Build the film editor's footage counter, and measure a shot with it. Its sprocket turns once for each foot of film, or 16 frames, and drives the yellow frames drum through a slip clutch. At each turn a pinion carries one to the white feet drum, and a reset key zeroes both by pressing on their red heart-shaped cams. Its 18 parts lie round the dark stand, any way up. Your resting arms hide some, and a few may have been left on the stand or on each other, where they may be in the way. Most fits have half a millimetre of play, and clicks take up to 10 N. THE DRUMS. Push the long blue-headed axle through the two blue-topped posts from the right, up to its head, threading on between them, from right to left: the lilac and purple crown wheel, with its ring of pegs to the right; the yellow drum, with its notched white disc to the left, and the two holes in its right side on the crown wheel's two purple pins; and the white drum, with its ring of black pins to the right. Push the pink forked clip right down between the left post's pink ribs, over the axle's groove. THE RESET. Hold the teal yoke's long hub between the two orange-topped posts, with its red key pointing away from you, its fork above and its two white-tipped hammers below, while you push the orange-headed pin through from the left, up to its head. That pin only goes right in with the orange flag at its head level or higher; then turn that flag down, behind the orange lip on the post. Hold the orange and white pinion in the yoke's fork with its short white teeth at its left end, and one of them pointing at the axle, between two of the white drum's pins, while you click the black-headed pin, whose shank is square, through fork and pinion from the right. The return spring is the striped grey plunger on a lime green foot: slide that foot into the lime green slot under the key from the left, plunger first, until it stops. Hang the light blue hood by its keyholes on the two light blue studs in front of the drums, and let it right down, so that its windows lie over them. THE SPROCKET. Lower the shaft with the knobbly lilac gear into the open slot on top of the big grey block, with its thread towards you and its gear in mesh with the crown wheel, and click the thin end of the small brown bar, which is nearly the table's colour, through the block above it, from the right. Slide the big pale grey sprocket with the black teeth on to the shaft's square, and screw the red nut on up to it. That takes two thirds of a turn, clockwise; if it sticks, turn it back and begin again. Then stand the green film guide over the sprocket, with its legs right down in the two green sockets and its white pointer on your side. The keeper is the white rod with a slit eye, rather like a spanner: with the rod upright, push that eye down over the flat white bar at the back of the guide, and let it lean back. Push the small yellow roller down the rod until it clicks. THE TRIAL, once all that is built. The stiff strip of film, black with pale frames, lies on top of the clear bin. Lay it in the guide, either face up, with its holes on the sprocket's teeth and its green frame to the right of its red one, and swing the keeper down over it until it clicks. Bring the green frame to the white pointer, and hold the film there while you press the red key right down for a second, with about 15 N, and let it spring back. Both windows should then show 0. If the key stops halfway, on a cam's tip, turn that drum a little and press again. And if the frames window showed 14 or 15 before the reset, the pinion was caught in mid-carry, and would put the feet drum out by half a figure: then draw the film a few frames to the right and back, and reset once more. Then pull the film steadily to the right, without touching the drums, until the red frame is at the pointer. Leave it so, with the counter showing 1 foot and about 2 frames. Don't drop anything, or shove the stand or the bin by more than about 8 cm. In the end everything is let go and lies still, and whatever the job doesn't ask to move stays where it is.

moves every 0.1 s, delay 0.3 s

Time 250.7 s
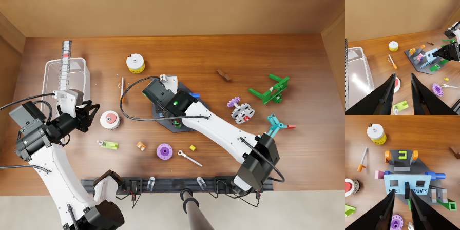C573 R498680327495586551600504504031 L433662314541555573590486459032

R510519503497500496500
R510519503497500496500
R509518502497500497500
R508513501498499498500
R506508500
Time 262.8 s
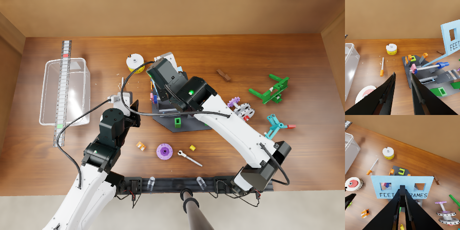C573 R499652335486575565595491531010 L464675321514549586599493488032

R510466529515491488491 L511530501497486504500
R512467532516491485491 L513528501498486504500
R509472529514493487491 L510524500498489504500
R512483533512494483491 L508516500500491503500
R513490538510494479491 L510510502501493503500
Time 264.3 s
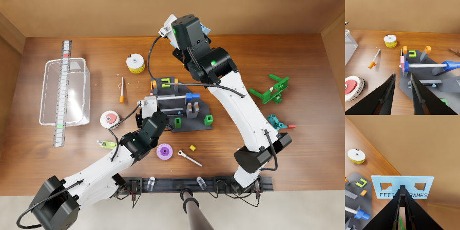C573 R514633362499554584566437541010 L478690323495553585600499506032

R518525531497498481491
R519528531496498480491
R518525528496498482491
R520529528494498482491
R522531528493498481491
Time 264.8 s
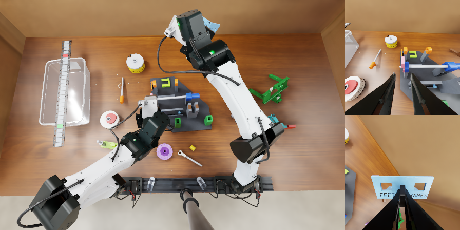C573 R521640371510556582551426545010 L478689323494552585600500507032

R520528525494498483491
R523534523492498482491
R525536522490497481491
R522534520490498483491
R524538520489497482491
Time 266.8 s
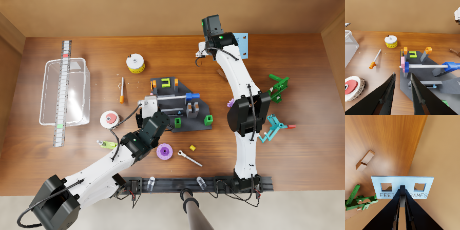C573 R558683387547571552490446583010 L478689323494552585600500507032

R531539499482494487491
R527536499484495489491
R528540497482495489491
R527541495481494489491
R525541494481494490491
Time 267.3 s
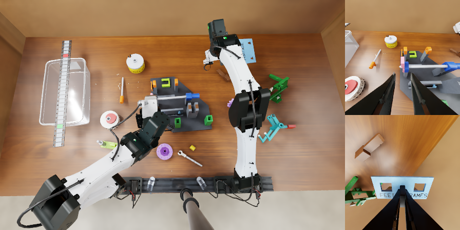C573 R567692386552573543480461590010 L478689323494552585600500507032

R524539494483495491491
R521536494484496492491
R518535493485497493491
R515533494487497494491
R513529496490498495491
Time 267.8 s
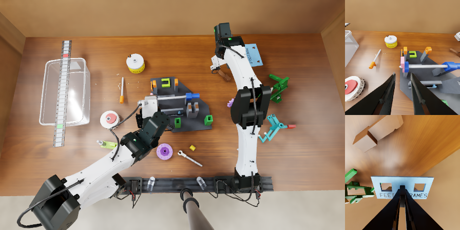C573 R576699384557575534472478594010 L478689323494552585600500507032

R513526496491498495491
R513528495490499495491
R513530495490499495491
R513530495490499496491
R511527496491499496491
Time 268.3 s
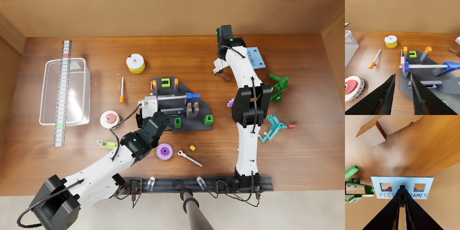C573 R579703383559575530469486594010 L478689323494552585600500507032

R509524496492499497491
R507524496493500497491
R507523497494500497491
R507523497494500497491
R507523496493500497491
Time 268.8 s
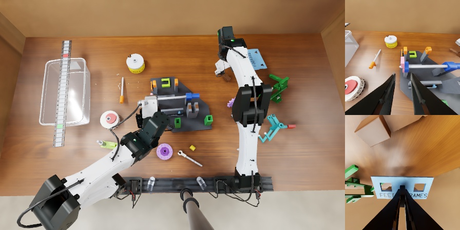C573 R581705383559575528469489594010 L478689323494552585600500507032

R506520497494500498491
R504511499497500498491
hold
R500495501
R499496501
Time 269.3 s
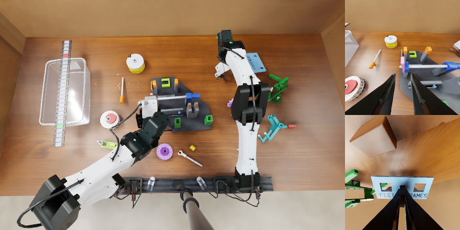C573 R582711382561576524468495595010 L478689323494552585600500507032

R499496501
R499496501
R499496501
R499496501
R499497501
R499497501
R499497501
R498502501
R497506502502499501491
R497509502
R497512499
R497508499
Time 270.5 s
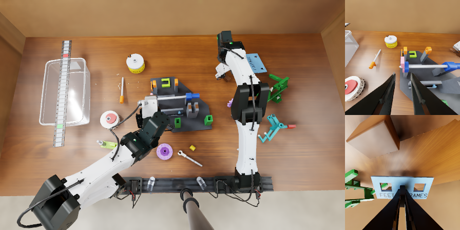C573 R583712382561575525468495595010 L478689323494552585600500507032

R496508499
R496511497
R497514496498499501491
R498512496
R497508498
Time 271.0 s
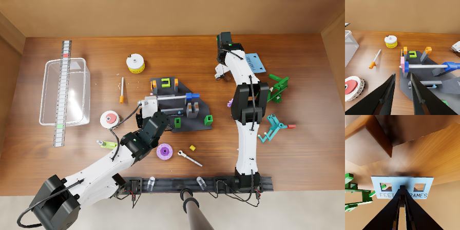C573 R583714383561575525468494595010 L478689323494552585600500507032

R497508498
R497507498
R497508498
R497507498
R498507498
R498505498
R498503499
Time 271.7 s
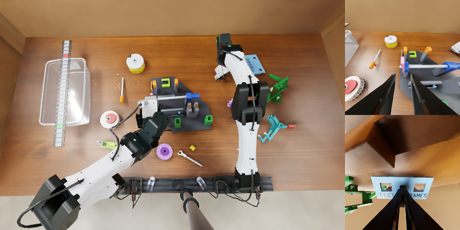C573 R583716382562575525468495595010 L478689323494552585600500507032

R498502499
R498501500
R498501499
R498501500
R498501500
R498501500
R498501500
R498501500
R498501500
hold
L500501508501499498500
L501503516503499497500
L498509521
L494513519
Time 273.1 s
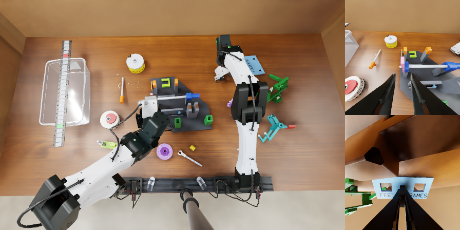C573 R583717382562575524468496594010 L479689323495551586600499507032

L493514513498500503500
L495512510498501503500
L495511509498500502500
L494510509498500502500
L494509508
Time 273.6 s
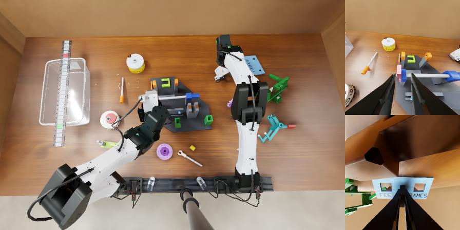C573 R583717382562575524468496594010 L480691330495549587600495508032

L494507508
L494508507498500502500
L494509507498499502500
L495506505
L496502504
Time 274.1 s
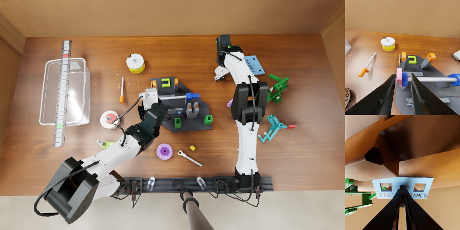C573 R583717382561575524468496594010 L479694333495550587600496508032

L496499503
L496499503
L496499503
L496499503
L498499503
L499499502
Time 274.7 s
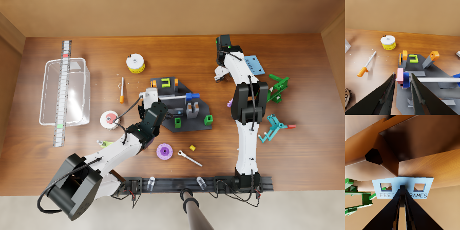C573 R582717382561575524468496595010 L478696334494551586600497509032

L500499501
L500498501
hold
hold
hold
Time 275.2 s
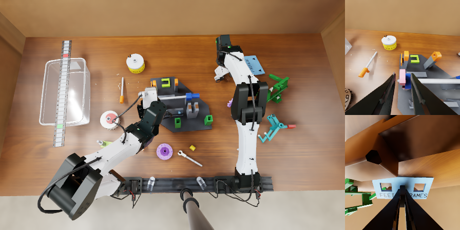C573 R582717382561575524468496595010 L477696335494551586600498509032

hold
L500500500500500500468
L500500500500500500468
L500500500500500500490
L501500500500500500491
